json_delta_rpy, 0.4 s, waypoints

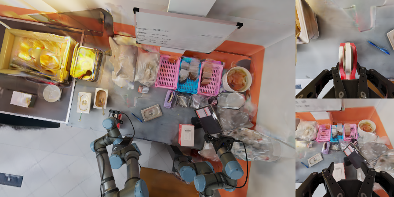R 371 -350 421, 48 2 -88, 0 -100 -2, 88. L 309 359 92, 0 -1 -100, -1 -100 1, 57. Camera 469 109 1449, 5 1 -100, 16 -99 0

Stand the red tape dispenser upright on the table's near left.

{"left": {"position": {"x": -3.9, "y": 0.2, "z": -5.1}, "rotation": {"roll": 0.0, "pitch": 0.0, "yaw": 0.1}, "grip": 0.19}}
